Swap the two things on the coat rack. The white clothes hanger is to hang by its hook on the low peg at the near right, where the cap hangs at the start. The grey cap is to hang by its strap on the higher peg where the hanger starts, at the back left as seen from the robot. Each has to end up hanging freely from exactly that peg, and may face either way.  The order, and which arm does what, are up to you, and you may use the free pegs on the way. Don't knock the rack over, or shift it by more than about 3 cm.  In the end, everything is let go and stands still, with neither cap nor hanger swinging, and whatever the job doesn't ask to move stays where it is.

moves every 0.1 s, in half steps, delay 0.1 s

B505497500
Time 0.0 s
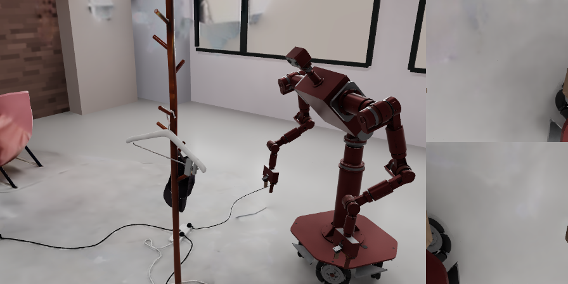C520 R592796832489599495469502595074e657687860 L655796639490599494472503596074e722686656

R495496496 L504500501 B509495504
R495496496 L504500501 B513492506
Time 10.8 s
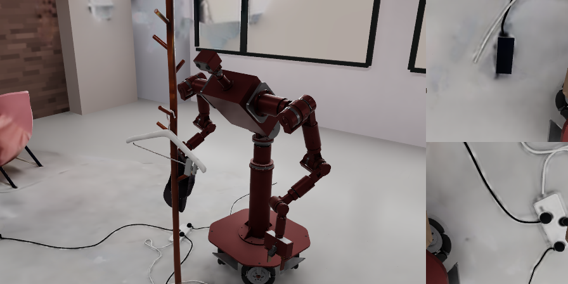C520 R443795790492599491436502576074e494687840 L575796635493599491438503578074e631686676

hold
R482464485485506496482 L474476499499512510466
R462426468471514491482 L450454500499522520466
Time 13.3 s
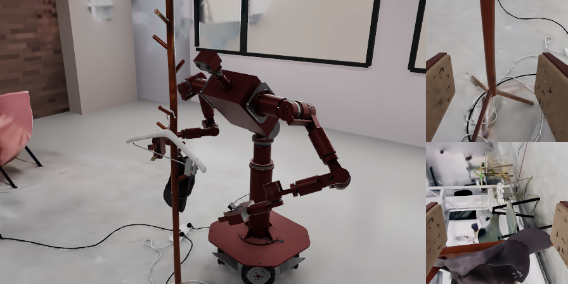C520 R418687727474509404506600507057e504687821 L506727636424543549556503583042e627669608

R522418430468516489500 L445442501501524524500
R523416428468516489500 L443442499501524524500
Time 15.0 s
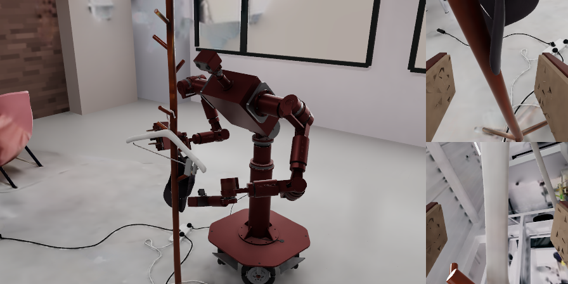C520 R422651685455475414515592465057e512684788 L474716644448545573585522547042e581673603

R480482455e447524482 L463528532485514490500
R483486462e443528494 L471524531491514495500
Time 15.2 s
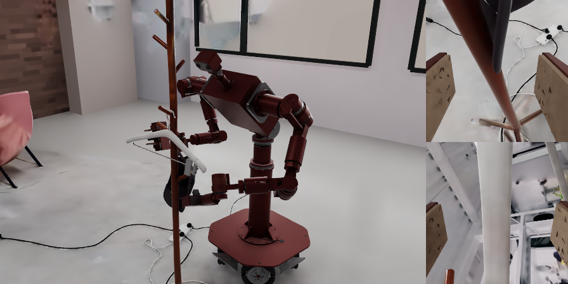C520 R419648679454475415516592464057e505687785 L469720649455552572589521540042e572672604

R483490467 L480522530497514497500
R483488470 L486518530500514500500
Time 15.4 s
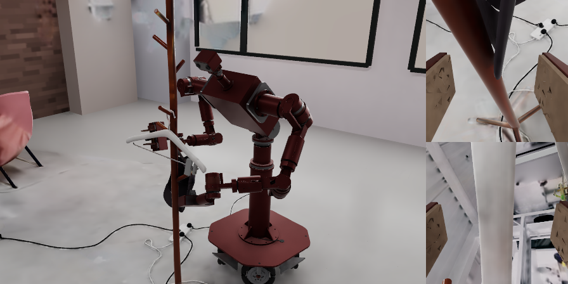C520 R418648676455475414515592465057e502687783 L467722651458554573591521536042e568672606

R485488472e455516491 L488516529500514500500
R485490472e447520497 L488516529500514500500
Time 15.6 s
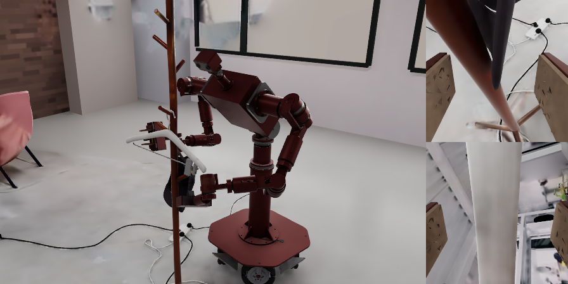C520 R416646672455475415516592464057e497689782 L466725655463554576593521530042e562672608

R490496484 L491508516500508500500
R498498496 L496502505
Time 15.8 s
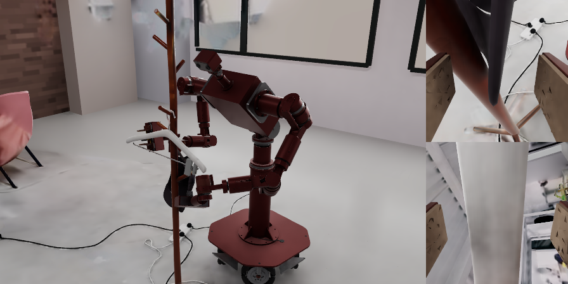C520 R415645671455474415515592464057e494690781 L465725656465554577594521528042e560672609

hold
hold
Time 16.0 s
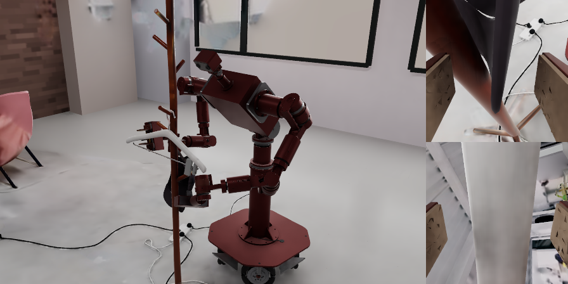C520 R415645671455474415515592464057e494690781 L465725656465554577594521528042e560672610

hold
R500500500498500499460 L500500500500500500460
R500500500498500499460 L500500500500500500460
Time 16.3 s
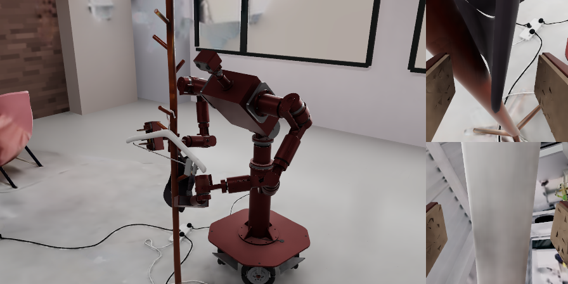C520 R415645671455474415515592464027e494690781 L465725656465554577594521528010e560672610

R500500500500500500470 L500500500500500500487
R500500500500500500476 L500500500500500500495
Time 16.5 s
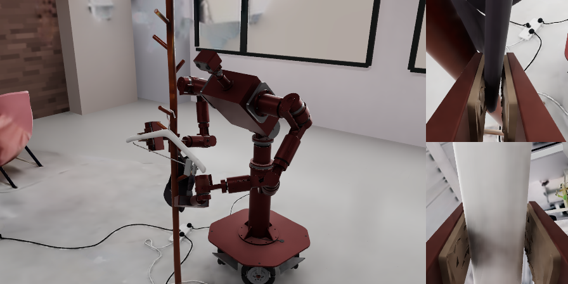C520 R415645671455474415515592464024e494690781 L465725656466554577594521527005e560672610

R500500500498500499476
R499500502500500500476
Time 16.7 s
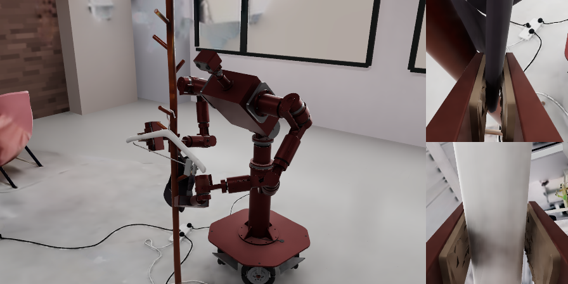C520 R415646671454474415515592464024e494690781 L465725656466554577594521527005e560672610

hold
hold
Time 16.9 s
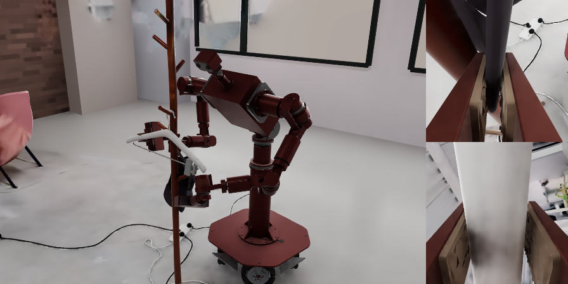C520 R415646670455474415516592464024e494690781 L465725656466554577594521527005e560672610

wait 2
R497490495497500500490 L500488506
R492482488 L503476513
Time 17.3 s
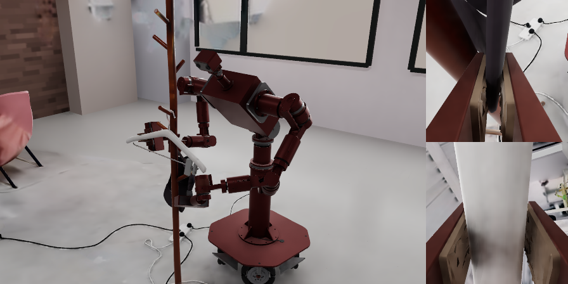C520 R414645670454474415515592464024e494690780 L465724657466554577594521527005e560671609

R491476489494502498490 L517476517497496495497
R491474495493502496490e463512503 L533478517495494491497
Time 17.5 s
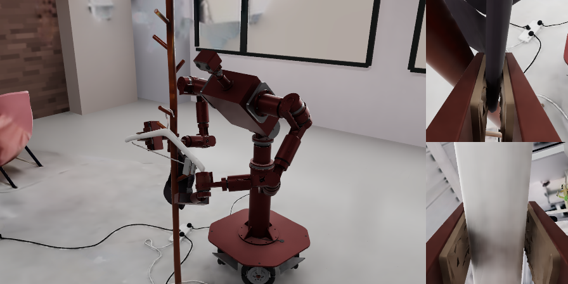C520 R413643669454472416515591462024e492690780 L467721659465555576594519529004e563672608

R491474498493502496490e455516510 L538478517495494491497
R489474501492506501490 L538478517495494491497
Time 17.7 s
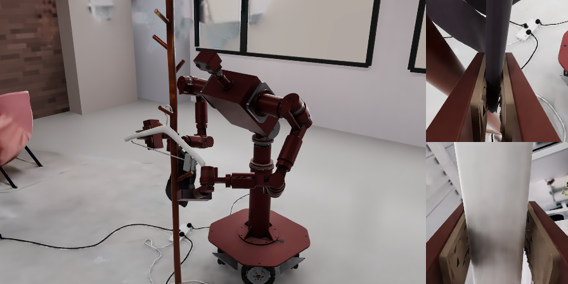C520 R412641669452471417516590460024e488691780 L471719661466558574594515531004e567672606

R468480510487508497490 L540478518493494489497
R446486517485512496490e402522527 L540478518493494489497
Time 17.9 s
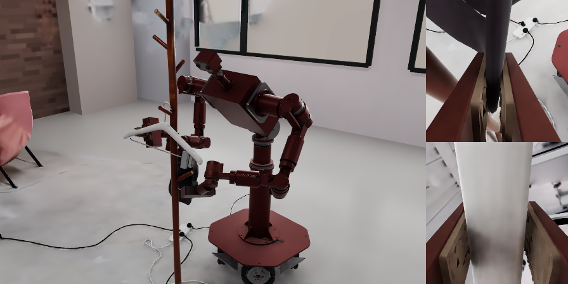C520 R410637669450467420516588454024e481693782 L475716663466561572593512534004e570671604

R417504530492520501490e370518540 L538478517495494491497
R397520539499526507490 L538478517495494491497
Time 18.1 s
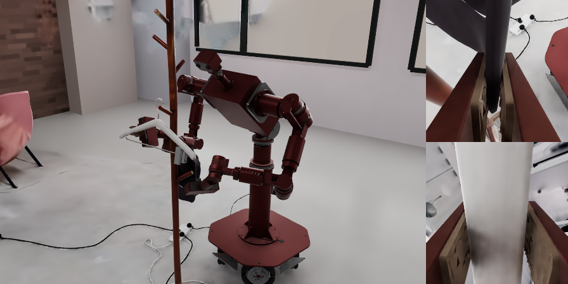C520 R398639674442464427511586450024e465696787 L480713665467564569593508537004e574671602

R392528545497524503490 L538478517493494489497
R397526552499524507490 L538478517493494489497
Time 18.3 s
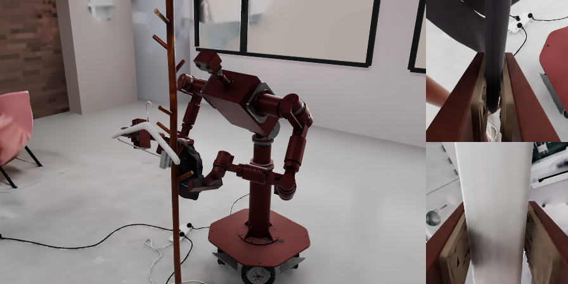C520 R386642679436463433505585448024e455696791 L484710667468567567592504539004e576670601

R412532567502520504490e471500541 L559472505494506498497
R428534583506514502490e495504556 L576466491496516505497
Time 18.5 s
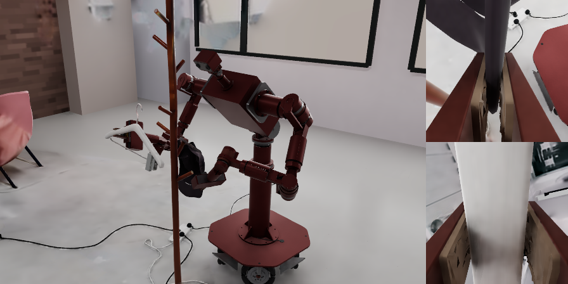C520 R377645687432463437500586449024e452696796 L492708667471569567593505535004e581669599

R447540597510508501490 L581458472499526510497
R461540606511504499490 L583452457500536516497
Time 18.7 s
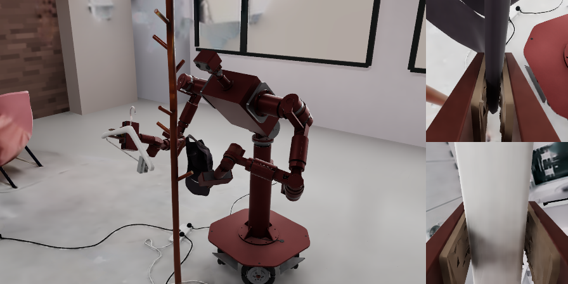C520 R373648695431464437499587452024e451696803 L499704665475568569596508527004e585668597

R472542607510500498490 L548430446501532514497
R480542608510500498490 L512408439504528514497
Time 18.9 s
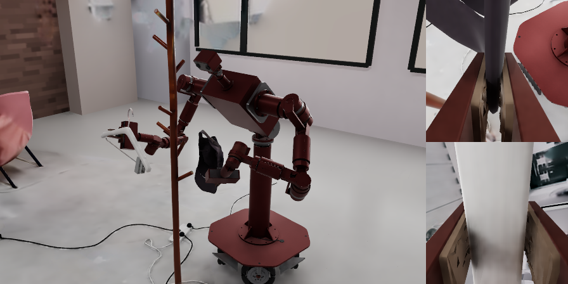C520 R370653706431467436500589454024e450695815 L506697659480567572598513515004e588664593

R503544608511496499490e496468638 L485398440503524515497
R524546607510490498490 L470396443502520513497
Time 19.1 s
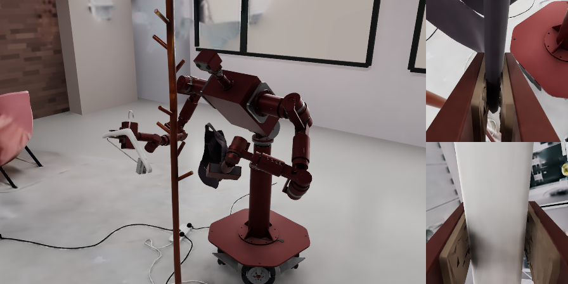C520 R371659720432471433502591458024e449690834 L504683651484564575598520504004e583658590

R546546597510486498490 L465396442502520513497
R565544587508484496490 L467398440501520514497
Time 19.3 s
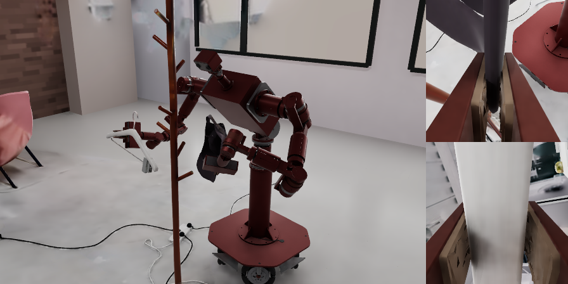C520 R374662728435473429505592460024e447684846 L501675646486563576597523498004e577654588

R582544564507482495490 L459410431498510514497
R592544543505480497490 L452422420495502512497
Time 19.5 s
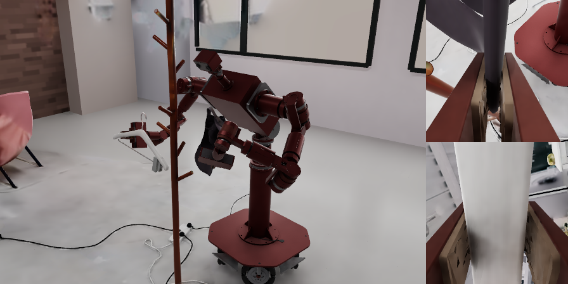C520 R383667736439476425509593463024e447676859 L497665639487563577596528494004e571648586

R597540506507482498490 L447442411494494510497
R599534476507484498490e528504508 L442456404491486511497
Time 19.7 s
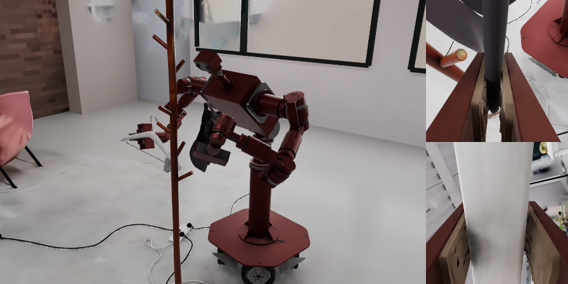C520 R396672738445479419512594467024e449672865 L489657626481564574594532496004e565641585

R593526455501486496490 L440464400488480511497
R586522444503486497490 L440468400487478510497
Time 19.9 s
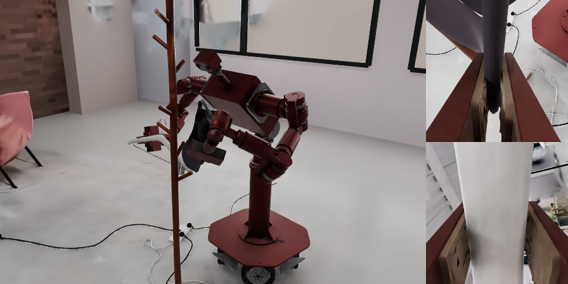C520 R404675734448480417514594468024e451674864 L484655618475566571594535500004e563638584

R584518440503486497490 L440470400487478510497
R581518437501488498490 L440470397488478511497
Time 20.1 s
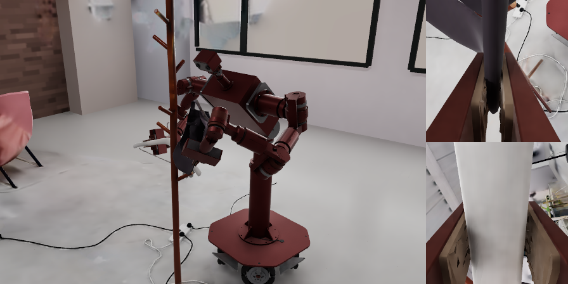C520 R413677727452482414517594471024e454678860 L477652607467569565592539506004e560633584

R568516437500490497490 L438470409487474510497
R555512437500492497490 L436468423485470508497
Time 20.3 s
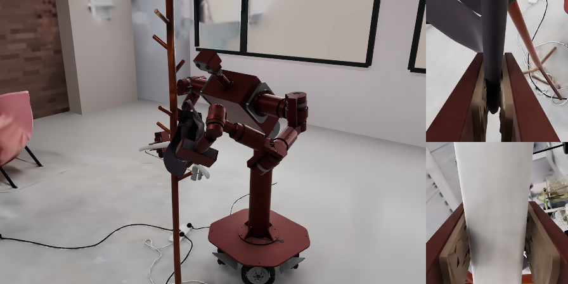C520 R423679719456482412518594472024e458683854 L469647594456570555589544515004e557627584

R538508436501494498490 L445472454485468508497
R526506438500494500490 L453478479486468507497
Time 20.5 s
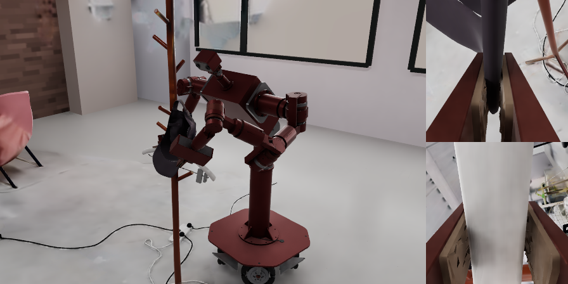C520 R426680712458482411519594473024e460687849 L462644591447572546585548524004e557626583

R517506439498494499490 L458482494485468506497
R513504438 L462484505486468504497
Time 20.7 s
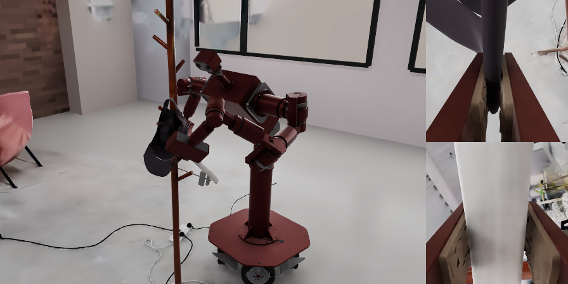C520 R427681707459482410519594473024e460690844 L459642590442573537581550530004e558627583

R507500464 L464484509486470504497
R502498491 L462484508486468504497
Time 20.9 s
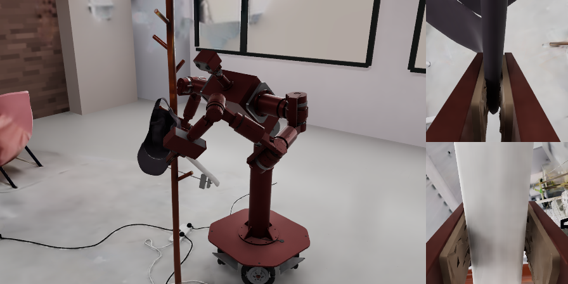C520 R429681702460483410520594473024e461692840 L454640591436573523575553540004e558627583

L479492506492484504497
L496498502
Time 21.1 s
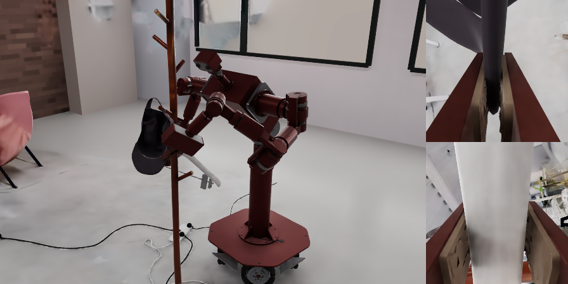C520 R429681702460483410520594473024e461692839 L452639592434573519573555541004e558628584

hold
hold
